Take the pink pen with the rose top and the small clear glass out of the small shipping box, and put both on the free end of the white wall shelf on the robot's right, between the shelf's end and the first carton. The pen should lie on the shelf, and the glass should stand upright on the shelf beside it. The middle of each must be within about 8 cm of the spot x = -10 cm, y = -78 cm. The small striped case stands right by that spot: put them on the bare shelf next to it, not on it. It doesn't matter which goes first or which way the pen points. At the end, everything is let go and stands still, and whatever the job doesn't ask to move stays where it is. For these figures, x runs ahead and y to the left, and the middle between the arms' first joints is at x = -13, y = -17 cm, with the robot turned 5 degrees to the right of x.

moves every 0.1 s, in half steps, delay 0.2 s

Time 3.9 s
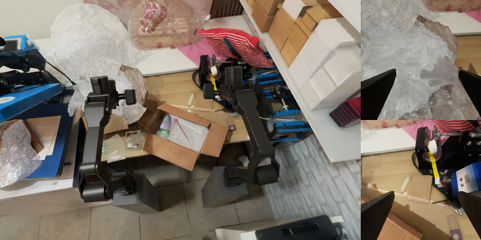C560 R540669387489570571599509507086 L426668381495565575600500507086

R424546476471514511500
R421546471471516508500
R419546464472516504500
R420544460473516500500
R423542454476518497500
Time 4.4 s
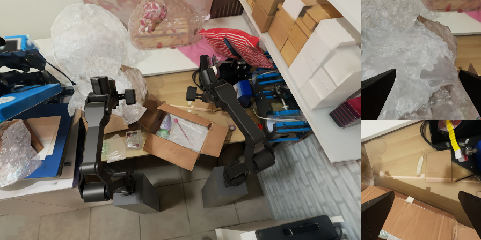C560 R519681381489585552598518491086 L426668381495565575600500507086

R427540447480518495500
R432540444483518492500
R437536445487518491500
R444532446491518489500
R451528444494516489500
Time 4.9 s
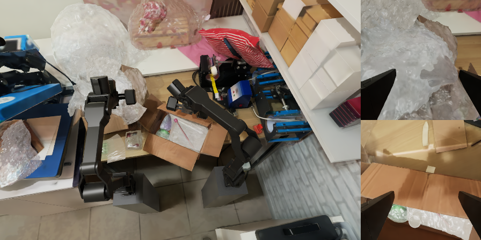C560 R502691369499592538596511475086 L426668381495565575600500507086

R457524447497512489500
R464520453499510489500
R471516460501510490500
R479512467501508493500
R483508474501506496500
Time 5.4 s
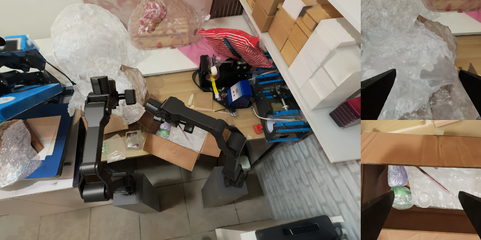C560 R491697356513593534593500464086 L426668381495565575600500507086

R489504485
R495502493
hold
hold
hold
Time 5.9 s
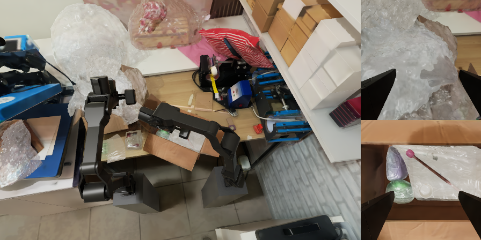C560 R488699352517592534592498461086 L426668381495565575600500507086

hold
R505506510503500500469
R511514515503500500469
R512518519501502499484
R511520518500502500506
R512520516
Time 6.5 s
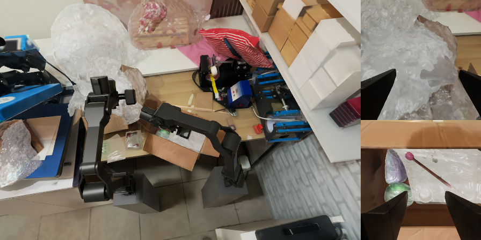C560 R490701354517592535592498460056 L426668381495565575600500507086

R514520518
R512516519
R514516521
R515510522
R514504523
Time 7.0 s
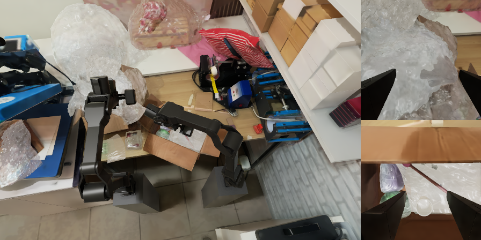C560 R493706359517592535591498460055 L426668381495565575600500507086

R511492521
R509484519
R506480517
R505478515
R506476514
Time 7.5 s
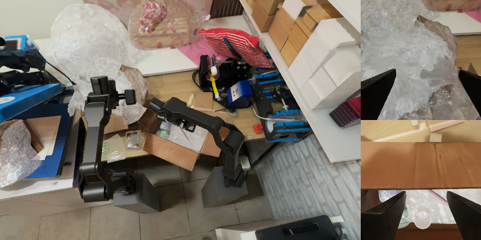C560 R496704364517592535591499460055 L426668381495565575600500507086

R508476515
R508478518
R508478518
R508480518
R508482518
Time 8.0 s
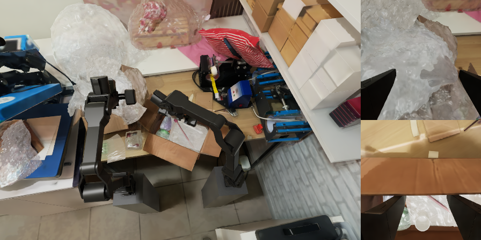C560 R497698368517592535592499460055 L426668381495565575600500507086

R509484522
R509486522
R511488524
R511490524
R511494526
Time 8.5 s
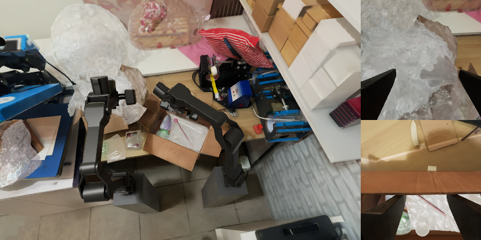C560 R500694373517592535592499460055 L426668381495565575600500507086

R511498526
R506500517
R506502514
R508502515
R506502517
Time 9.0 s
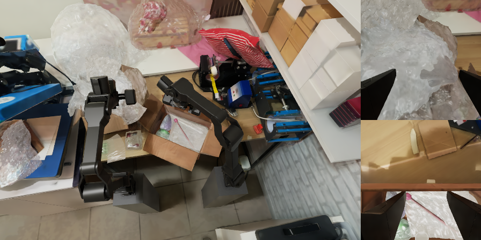C560 R502693379517592535592498460055 L426668381495565575600500507086

R505502515
R505500515
R506498514
R505498513
R505494515
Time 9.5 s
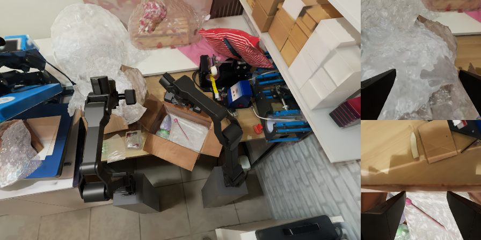C560 R504693383517592535592498460055 L426668381495565575600500507086

R509488519
R508480518
R506476514
R502486507
hold
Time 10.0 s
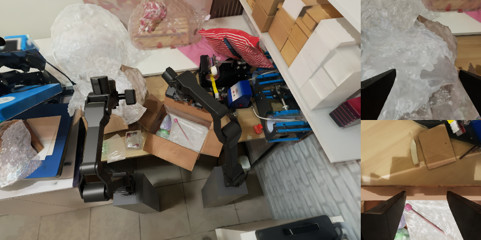C560 R506690387517592535591499460055 L426668381495565575600500507086

hold
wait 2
R492506490
R475524471
R452548443499500501500
R438566416497502503500
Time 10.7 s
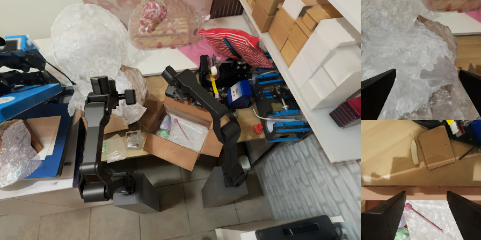C560 R505690386517592535592498460055 L426668381495565575600500507086

R442576398494500503500
R454576390
R466570395497500500500
R481558415
R492536447
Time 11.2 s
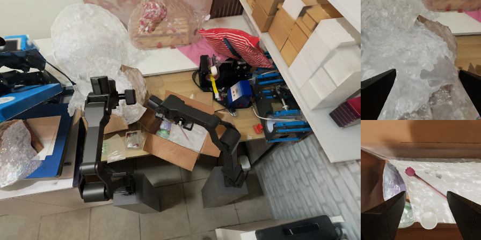C560 R491709360516593532592498460055 L426668381495565575600500507086

R499514477
hold
hold
hold
hold
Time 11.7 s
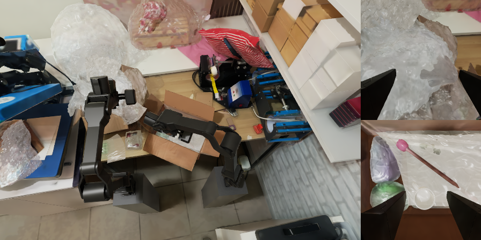C560 R490714353516593532592498460055 L426668381495565575600500507086

R499522501
R496566502506500497500
R497578500507500498500
R500546500
R500510500
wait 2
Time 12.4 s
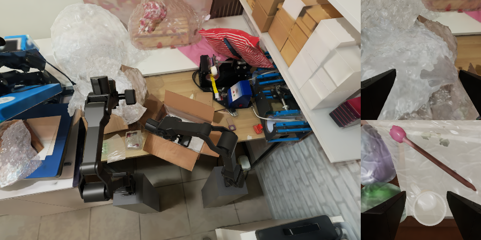C560 R490725353517592535591499459055 L426668381495565575600500507086

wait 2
R500500500500500500495
R500500500500500500495
R500500500500500500490
R500500500500500500490
R500500500500500500490
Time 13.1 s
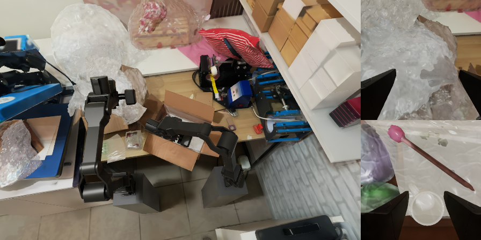C560 R490725353517592535591498459046 L426668381495565575600500507086

R500500500500500500490
R500500500500500500495
R500500500500500500490
R500500500500500500495
R500500500500500500495
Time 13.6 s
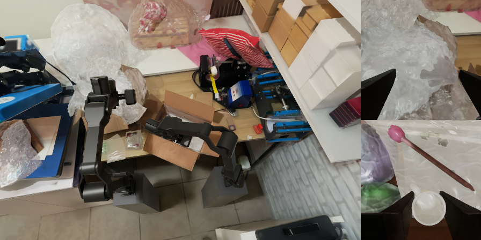C560 R490725353517592535591498459032 L426668381495565575600500507086

R500500500500500500495
R500500500500500500505
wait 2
R500486500
R501452496
R507410493
R516382485
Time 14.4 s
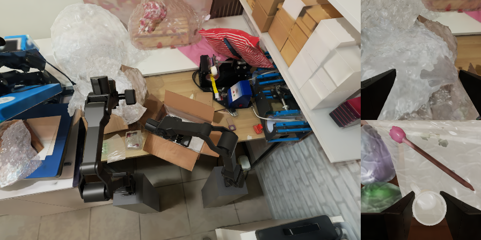C560 R490723353517592535591499460030 L426668381495565575600500507086

R526378480
R530396479
R525430485
R511470494
R504494498
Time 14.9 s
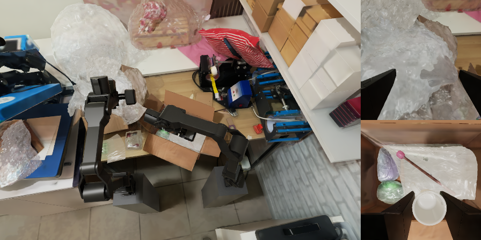C560 R495695349517592535592498460030 L426668381495565575600500507086

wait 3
R502500504
R508496512499502501500
R518490522499504501500
R525484531500506503500
R537480539499508504500
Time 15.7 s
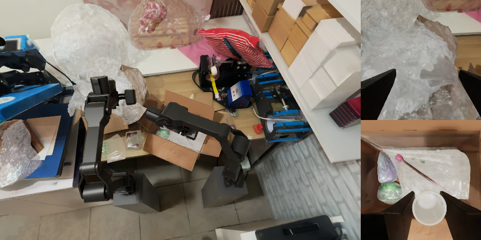C560 R497694350517592534591499459030 L426668381495565575600500507086

R549476547499510504500
R559474554499512504500
R570470556499514504500
R582466556500514506500
R594460554502514507500
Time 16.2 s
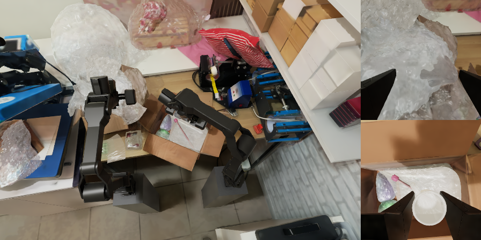C560 R510688363517593532586502450030 L426668381495565575600500507086

R606458551503516506500
R614456544504516504500
R622454536506516505500
R630450524507516504500
R635450510510518501500
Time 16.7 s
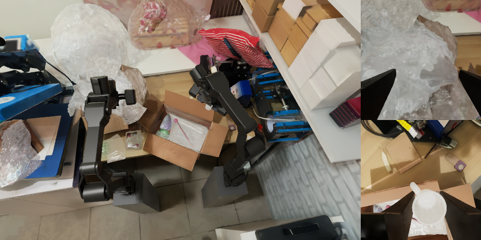C560 R537677375516593532578508438030 L426668381495565575600500507086

R637448495511518499500
R636448481511518497500
R633448467511518494500
R628448455510518492500
R622448444511518491500
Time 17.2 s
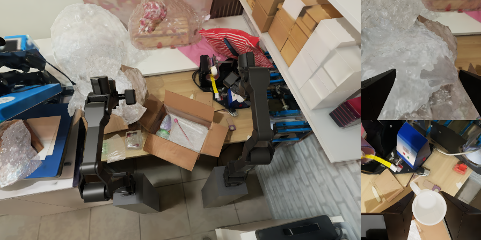C560 R572664373523590538568513427030 L426668381495565575600500507086

R610450433511518488500
R599450425508518485500
R587450420506518484500
R575454415505516483500
R563458414503516481500
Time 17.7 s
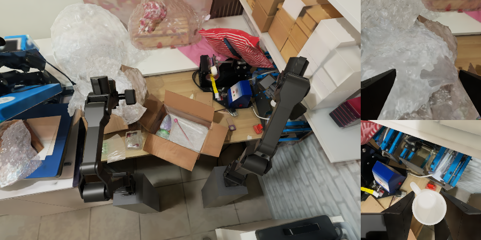C560 R597653358537584539557513419030 L426668381495565575600500507086

R550460416501516482500
R539462419499516483500
R528466425499514483500
R520470431498512485500
R513474441497510486500
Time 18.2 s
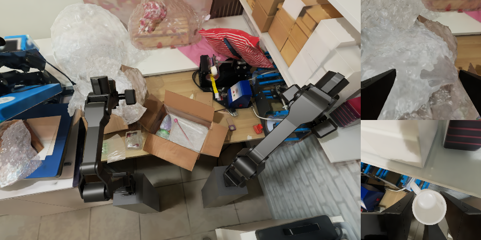C560 R611642335556576533546505411030 L426668381495565575600500507086

R509478451497510489500
R505484462497508492500
R503488470498506493500
R502492483
R500498494
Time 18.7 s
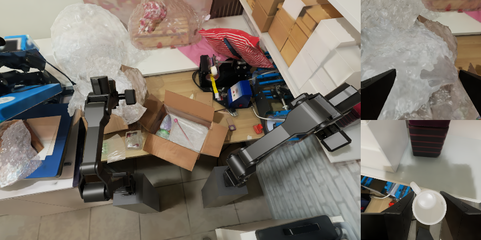C560 R613637324565571527539499408030 L426668381495565575600500507086

hold
hold
hold
hold
R523508510497500506500
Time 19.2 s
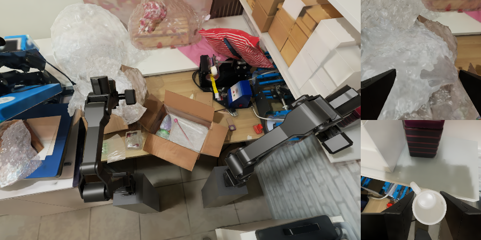C560 R613636323566571527539499408030 L426668381495565575600500507086

R574532529492500517500
R614556544488500527500
R599556537491500524500
R550532519495500512500
R509502502
R499500501
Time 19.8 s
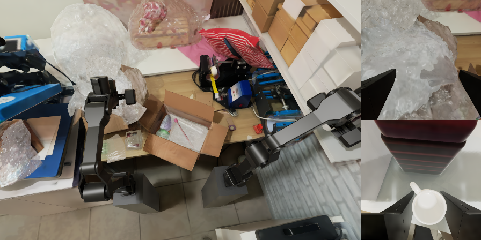C560 R632646330554582522539499408031 L426668381495565575600500507086

hold
hold
R500502500500500500522
R500502500501500501522
R500500500500500500513
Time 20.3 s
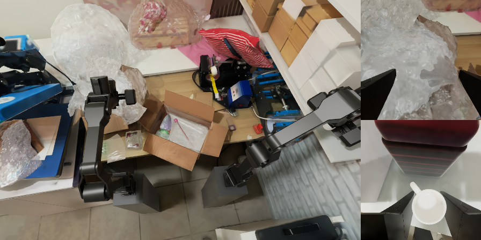C560 R632646330554581522539499408035 L426668381495565575600500507086

hold
hold
hold
hold
R490496496
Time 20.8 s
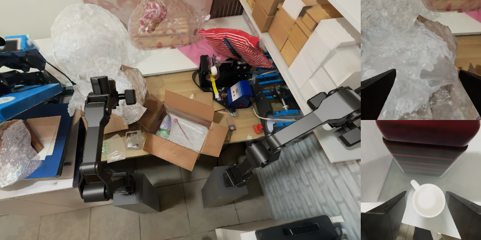C560 R632646330554581522539499408051 L426668381495565575600500507086

R481494491
R477492490501500499500
R476492491503500497500
R476492491501500496500
R475492488501500496500
R477492490501500496500
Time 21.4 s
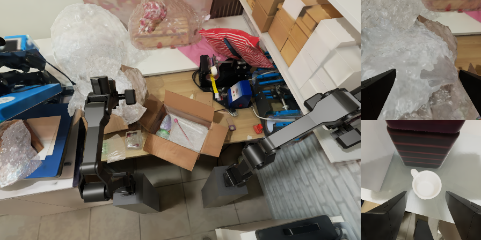C560 R627644328555580522539499408051 L426668381495565575600500507086

R476492491501500496500
R486494495
R488496495503500497500
R487494494
R486494495501500496500
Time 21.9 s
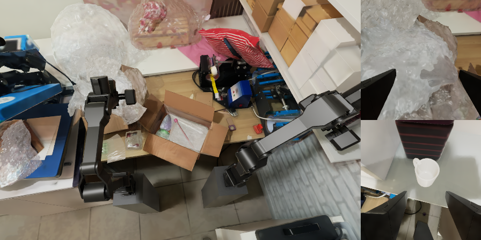C560 R622642326558578524539499408051 L426668381495565575600500507086

R484490494503500494500
R481488491503500494500
R480482490504500493473
R480480492502500491473
R481480494502500491486
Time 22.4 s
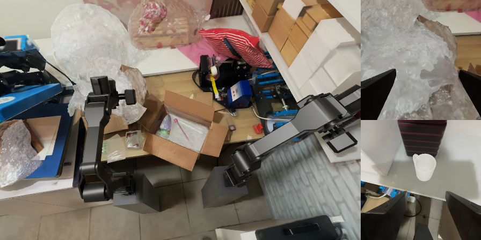C560 R618640324562575525539499408038 L426668381495565575600500507086

R484480494504500493508
R491488495
R496494499
hold
hold
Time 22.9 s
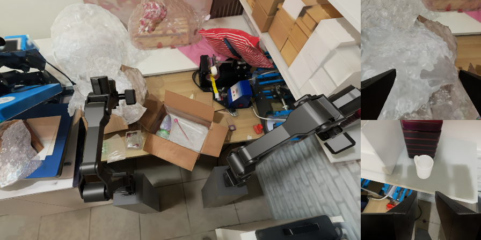C560 R614636322565571527539499408023 L426668381495565575600500507086

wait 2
R500502503
R501506511500496500500
R500510524500492503500
R497514538499488504500
R495518553499482504500
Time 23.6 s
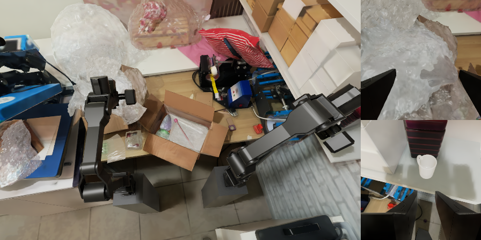C560 R614637325564571529542499409023 L426668381495565575600500507086

R491524563499478507500
R483526574499476507500
R477532585499474507500
R464536592498470509500
R453540596495468509500
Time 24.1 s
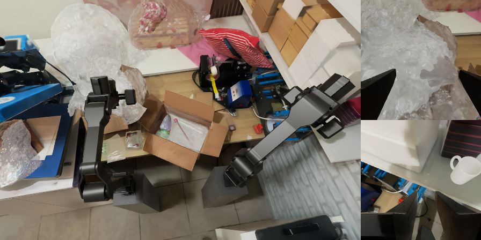C560 R611643342553575540558502419023 L426668381495565575600500507086

R438542600495466509500
R424546601495464509500
R408550598493462507500
R395554591492462506500
R382556582492460506500
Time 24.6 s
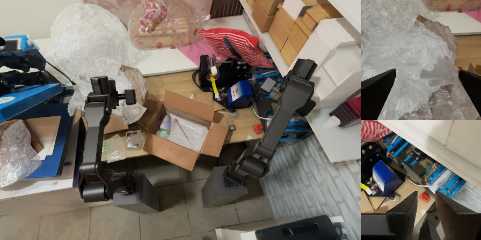C560 R594654367534580550580503440023 L426668381495565575600500507086

R367556571492460506500
R360556556492460503500
R352558541490460502500
R350558525492462500500
R352558508492464500500
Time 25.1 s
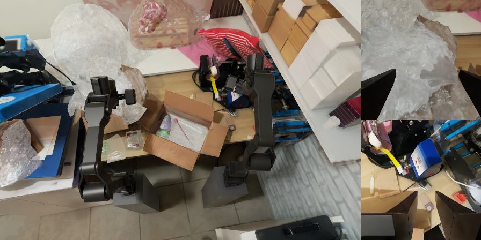C560 R565666382514585551595504468023 L426668381495565575600500507086

R357556494493464499500
R362554479491464498500
R368550469493466499500
R379548460494470497500
R395544455496472496500
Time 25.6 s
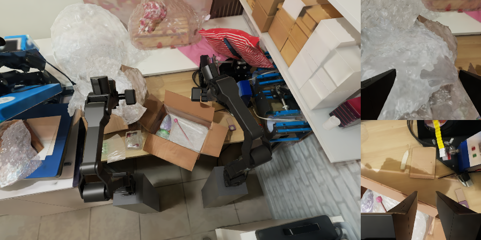C560 R528680381499588547600502500023 L426668381495565575600500507086

R409540452496474496500
R421536453497478497500
R436530458497482497500
R452524464497486497500
R466518472499490499500
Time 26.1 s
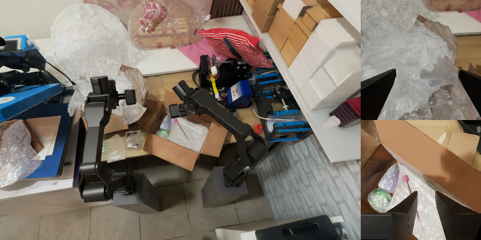C560 R502691369490590542597499524023 L426668381495565575600500507086

R479510484500494500500
R491504495
hold
hold
hold
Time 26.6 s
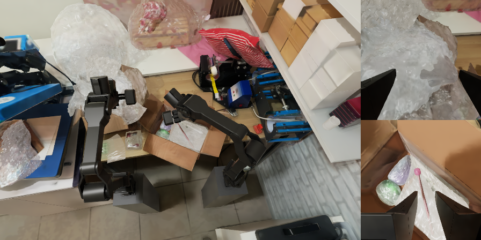C560 R498693365489590541596499528023 L426668381495565575600500507086

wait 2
R497520503499500499500
R493574505491500498500
R493634502483502495500
R503664494478504494500
R511652485481504494500
R513604485487504496500
R505544491
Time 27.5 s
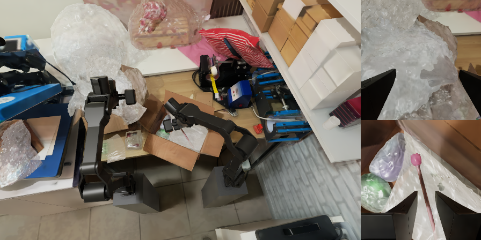C560 R498723364494595529596498526023 L426668381495565575600500507086

R501508499
hold
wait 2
R500500500500500500494
R500500500500500500494
R500500500500500500489
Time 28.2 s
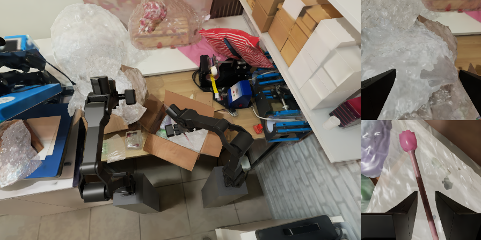C560 R499729363494596527597499525022 L426668381495565575600500507086

R500502500500500500491
R499502499500498500493
R501500501500500500495
R501500499500500500495
R500500500500500500495
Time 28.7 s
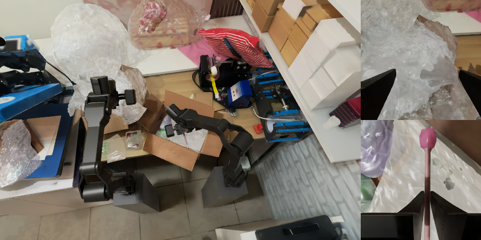C560 R499729363494596527597499526006 L426668381495565575600500507086

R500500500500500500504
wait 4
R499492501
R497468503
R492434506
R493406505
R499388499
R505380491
